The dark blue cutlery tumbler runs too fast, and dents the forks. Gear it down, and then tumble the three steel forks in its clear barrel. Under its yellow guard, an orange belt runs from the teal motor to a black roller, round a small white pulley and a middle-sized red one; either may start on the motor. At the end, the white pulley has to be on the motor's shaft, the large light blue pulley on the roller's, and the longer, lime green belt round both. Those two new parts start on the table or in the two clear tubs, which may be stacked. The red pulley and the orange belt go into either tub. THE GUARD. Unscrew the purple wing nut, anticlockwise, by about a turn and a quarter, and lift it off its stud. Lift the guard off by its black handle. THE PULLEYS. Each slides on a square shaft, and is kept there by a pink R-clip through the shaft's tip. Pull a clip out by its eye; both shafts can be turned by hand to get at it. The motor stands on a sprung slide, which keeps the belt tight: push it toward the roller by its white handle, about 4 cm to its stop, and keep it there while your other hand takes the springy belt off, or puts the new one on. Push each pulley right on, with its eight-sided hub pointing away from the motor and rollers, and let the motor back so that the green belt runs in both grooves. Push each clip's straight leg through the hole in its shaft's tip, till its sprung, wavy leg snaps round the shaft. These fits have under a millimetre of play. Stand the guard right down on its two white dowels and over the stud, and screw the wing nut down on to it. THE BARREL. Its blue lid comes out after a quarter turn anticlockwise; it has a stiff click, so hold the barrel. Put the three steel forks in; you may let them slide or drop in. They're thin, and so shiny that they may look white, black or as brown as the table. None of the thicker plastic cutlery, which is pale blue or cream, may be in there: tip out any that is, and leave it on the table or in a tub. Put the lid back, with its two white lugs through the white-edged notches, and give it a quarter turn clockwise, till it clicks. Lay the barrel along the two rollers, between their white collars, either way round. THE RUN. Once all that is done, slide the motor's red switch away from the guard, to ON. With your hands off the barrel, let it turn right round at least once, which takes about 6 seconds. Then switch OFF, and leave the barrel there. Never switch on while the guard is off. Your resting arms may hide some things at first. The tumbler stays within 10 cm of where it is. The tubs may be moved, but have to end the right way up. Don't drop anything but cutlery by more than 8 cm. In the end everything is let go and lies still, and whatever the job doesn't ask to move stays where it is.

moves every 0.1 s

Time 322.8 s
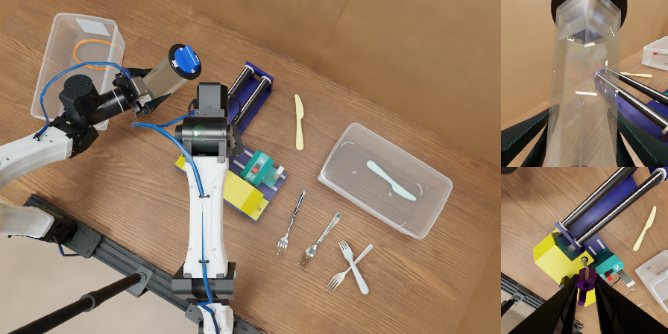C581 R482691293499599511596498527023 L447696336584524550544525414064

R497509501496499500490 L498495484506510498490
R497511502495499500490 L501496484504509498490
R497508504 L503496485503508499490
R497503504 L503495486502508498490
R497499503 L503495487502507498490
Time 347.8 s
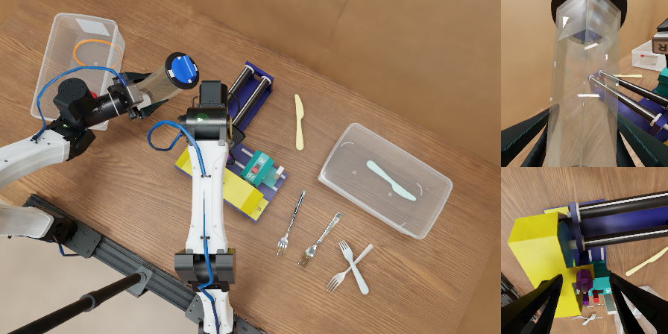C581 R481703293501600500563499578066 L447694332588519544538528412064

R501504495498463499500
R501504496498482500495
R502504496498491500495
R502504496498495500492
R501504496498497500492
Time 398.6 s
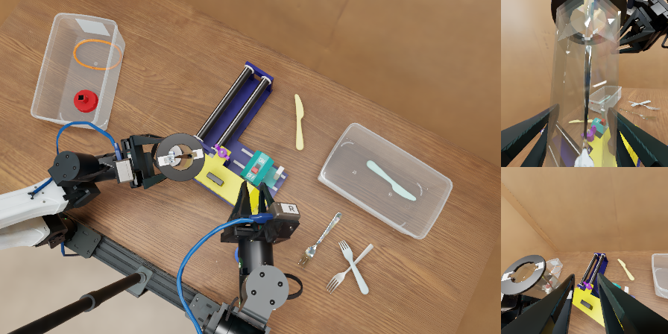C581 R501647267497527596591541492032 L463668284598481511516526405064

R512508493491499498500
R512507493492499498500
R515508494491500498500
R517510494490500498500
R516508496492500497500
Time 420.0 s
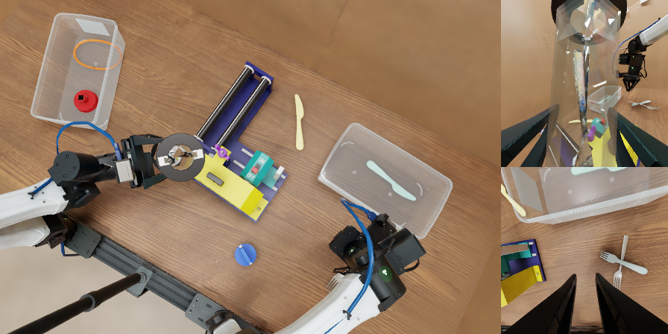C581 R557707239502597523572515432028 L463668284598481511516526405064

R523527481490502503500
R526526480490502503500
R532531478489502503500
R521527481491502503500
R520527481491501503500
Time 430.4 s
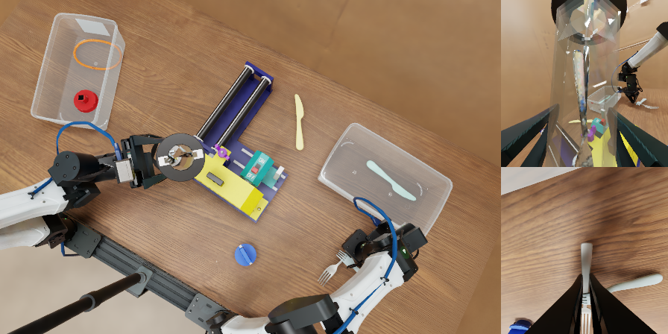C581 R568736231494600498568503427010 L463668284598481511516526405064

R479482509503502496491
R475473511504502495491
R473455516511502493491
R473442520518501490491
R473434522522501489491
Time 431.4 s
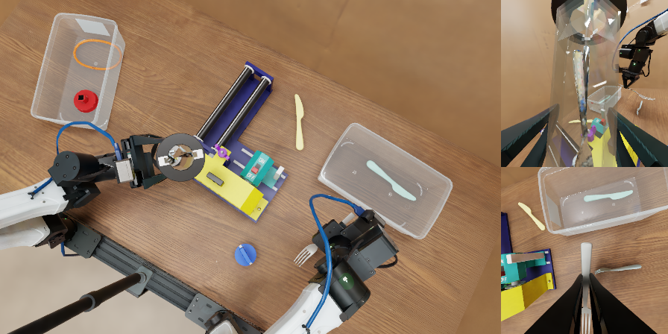C581 R549694247518590539572515432010 L463668284598481511516526405064

R466439518524498495491
R465440516524497495491
R464440515525495496491
R464440513525494496491
R464442511525493498491
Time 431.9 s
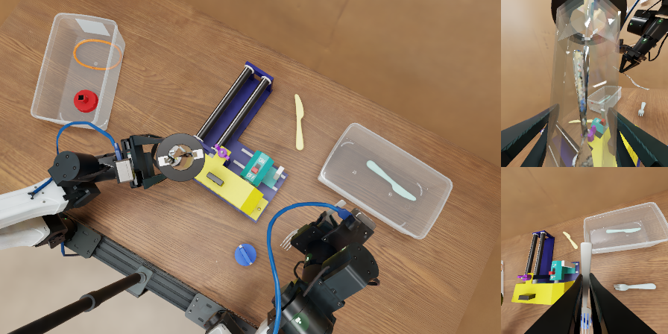C581 R536668254524571566578527443010 L463668284598481511516526405064

R463442509524492498491
R463441508524490499491
R462439507525489498491
R462436507526488497491
R461434506526488497491
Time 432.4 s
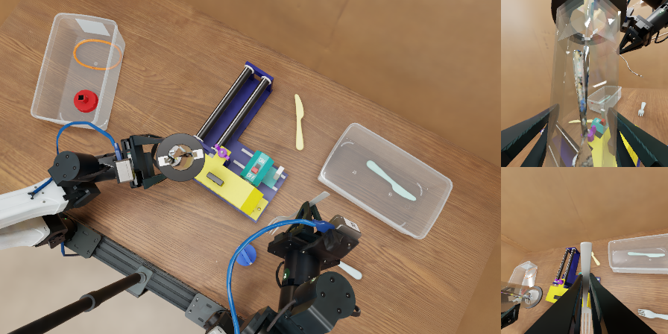C581 R524646258518545588586537464010 L463668284598481511516526405064

R460436505525487498491
R460439504524487499491
R460442504523486498491
R460444503523485498491
R461450503522484499491
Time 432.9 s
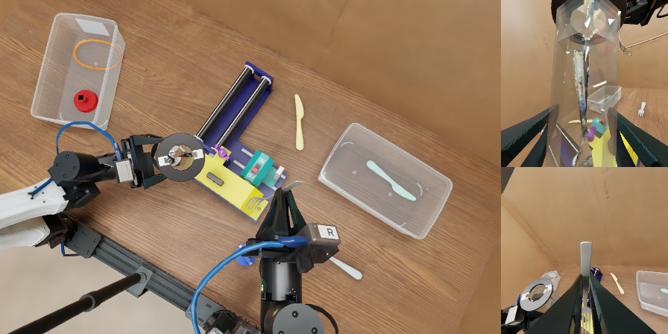C581 R510622263503512599593537493010 L463668284598481511516526405064

R461457503520484500491
R462466504517483501491
R464475506515483501491
R466479508514483501491
R468482510513483501491
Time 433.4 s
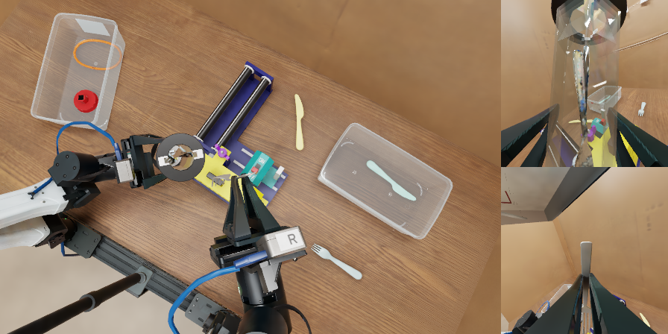C581 R494602265478482596593526526010 L463668284598481511516526405064

R470483512512483501491
R471484513511483501491
R479495511507488502491
R487504508503493503491
R492508504501497502491
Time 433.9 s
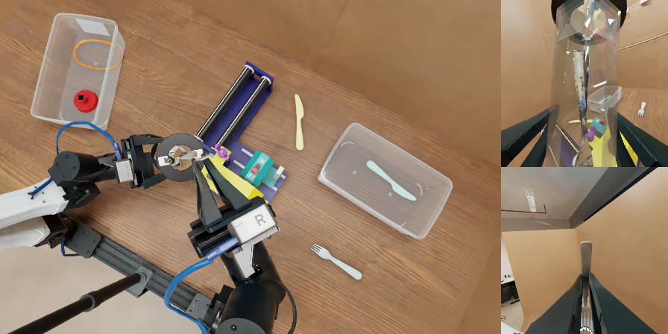C581 R483596269460468586586518547010 L463668284598481511516526405064

R496511504
R499513504
R501514504
R502511503
R503507501
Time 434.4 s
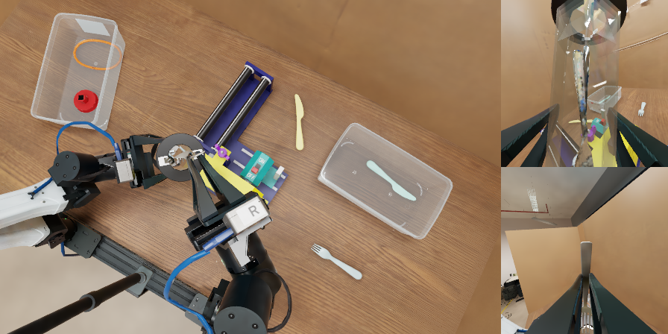C581 R481599271458469585585520549010 L463668284598481511516526405064

R503504499501503501491
R503503499501503501491
R503503499
R503502499
R502501498
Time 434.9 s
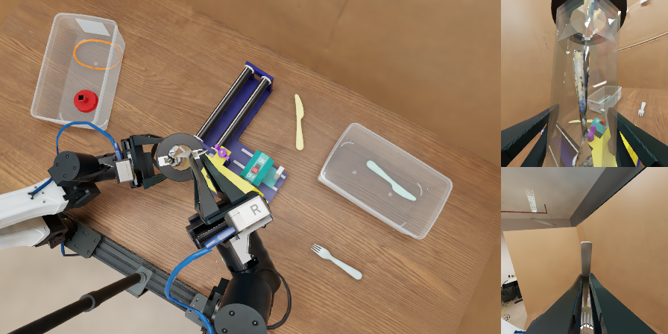C581 R482601271459469586585521548010 L463668284598481511516526405064

R501500497
R500499498
hold
hold
hold
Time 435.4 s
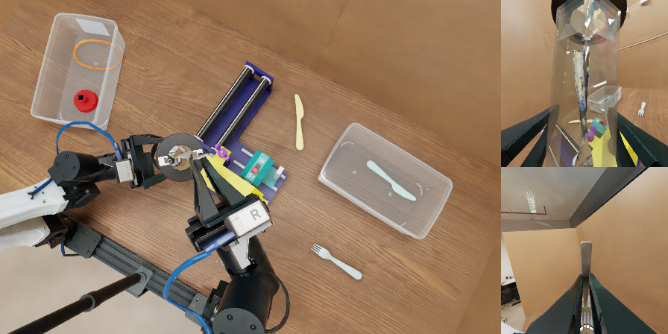C581 R482600270461468586586520547010 L463668284598481511516526405064

R499504501
R498507502
R497510503
R497509502
R497508501
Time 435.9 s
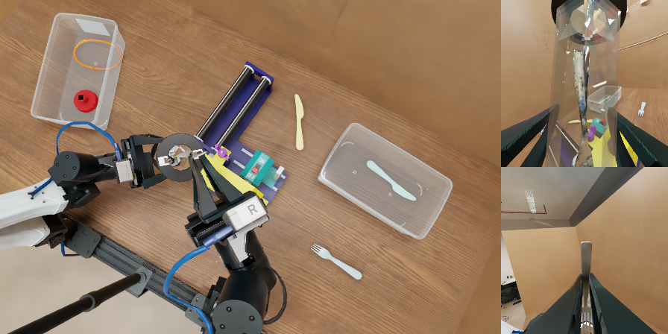C581 R481604271460469586586521547010 L463668284598481511516526405064

R497508501
R497508501
R497508501
R496512502
R494515503
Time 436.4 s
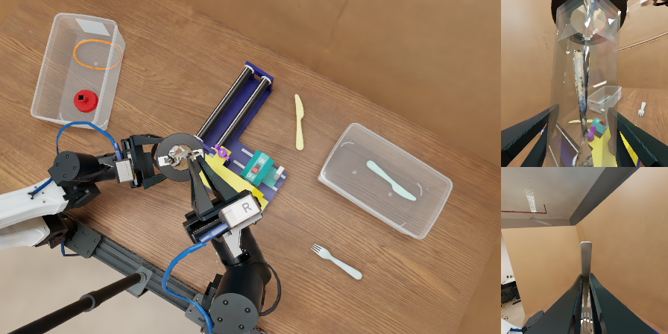C581 R479608272460468586585521548010 L463668284598481511516526405064

R494517503
R496515503
R497512502
R498506501
R498504501
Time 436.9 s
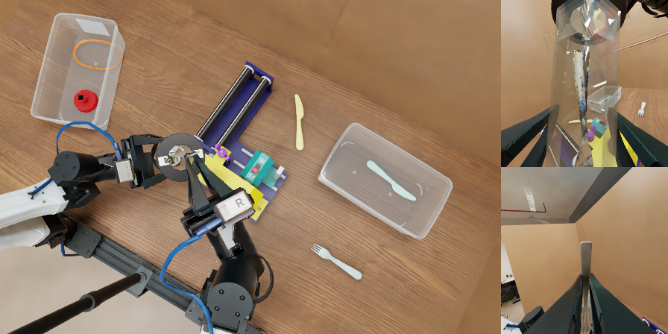C581 R477614274460469586586521547010 L463668284598481511516526405064

R498504500
R498507501
R497508501
R497507501
R498504500500500500525
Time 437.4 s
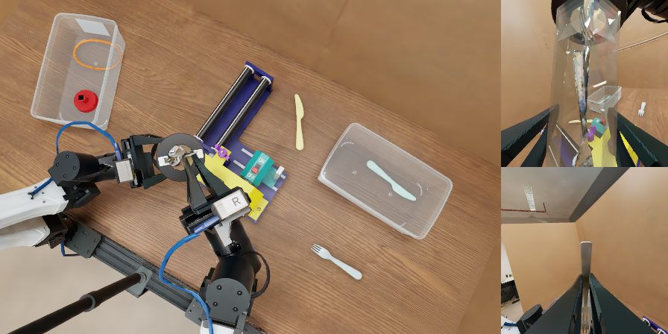C581 R476617274460469586586521547013 L463668284598481511516526405064

R500501500501500500525
R500499499501500500517
hold
hold
hold
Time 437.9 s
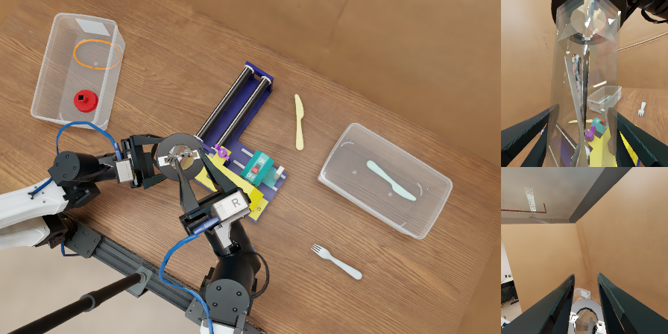C581 R476617274460468586586520547033 L463668284598481511516526405064

hold
hold
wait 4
R506501490
R512501479
R519508476496503503500
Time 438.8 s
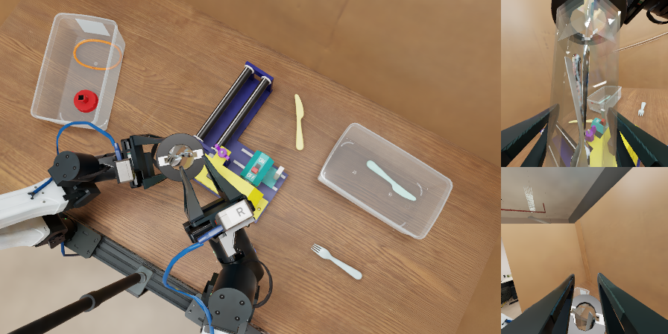C581 R479617270462468587587520545033 L463668284598481511516526405064

R523515479491505507500
R526524489487507511500
R529529495485509513500
R530531498484510514500
R532530498485512514500
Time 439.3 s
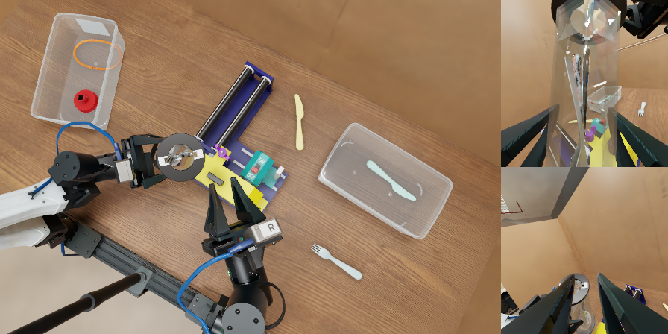C581 R489629266476482596587540529033 L463668284598481511516526405064

R533527497486514514500
R535528497486514514500
R535528496486515514500
R535529496486515514500
R534528494486515514500
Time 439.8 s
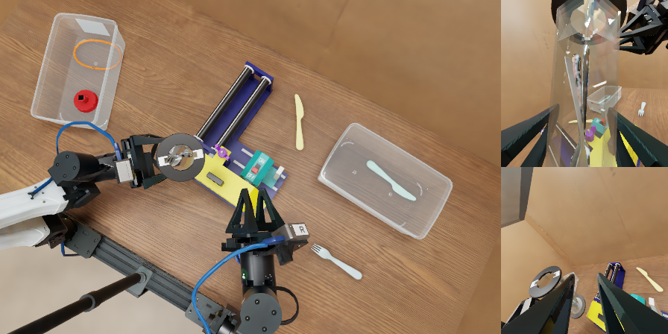C581 R502644264496504600580561501033 L463668284598481511516526405064

R534527492487516513500
R534524490488516513500
R534522489488516512500
R533522488488516512500
R533520488489516511500
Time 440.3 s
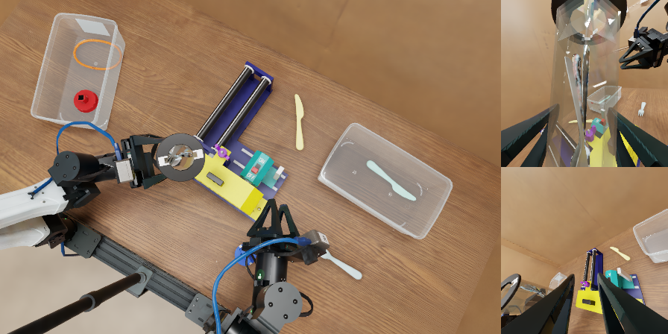C581 R514661259513528595563572470033 L463668284598481511516526405064

R525505493494511506500
R525503492495512506500
R527506490493513508500
R523501492495510506500
R525502492494511506500
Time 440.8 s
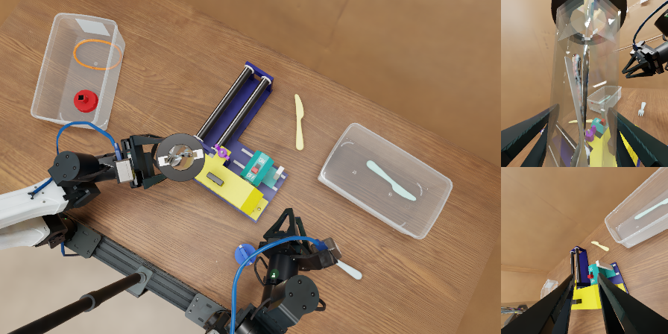C581 R522671254522545587547573451033 L463668284598481511516526405064

R527505490493513507500
R523500493495511504500
R526504492494512505500
R529507490493513507500
R525503492495511505500
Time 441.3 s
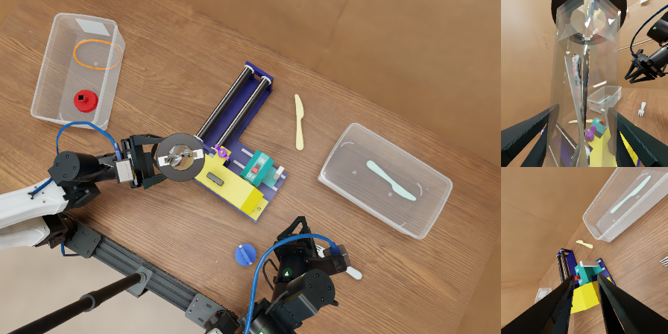C581 R529681249527559576530570435033 L463668284598481511516526405064

R526505492494511506500
R529507490492513507500
R526503493494511505500
R527506492493512505500
R529508490492513506500
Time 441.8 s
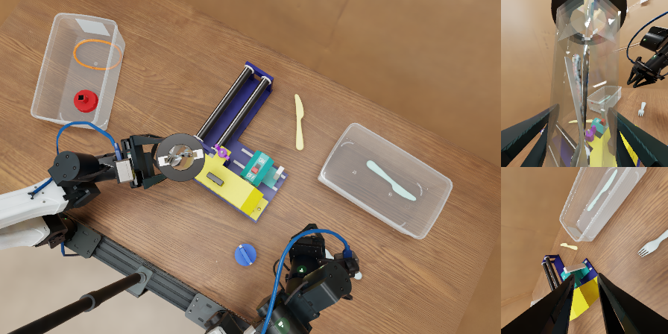C581 R536690245528572563513562423033 L463668284598481511516526405064

R526504492494511504500
R528508490493512506500
R530510488491513507500
R527506492494511505500
R527509490492512505500
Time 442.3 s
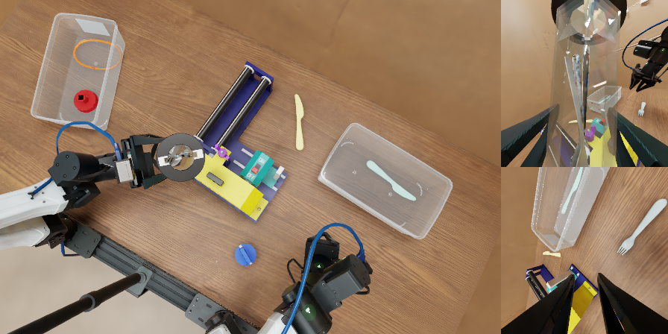C581 R543699239525584548495551414033 L463668284598481511516526405064

R530511487491513506500
R528507490493511504500
R528511487492512506500
R529513485490513507500
R527508489493511504500
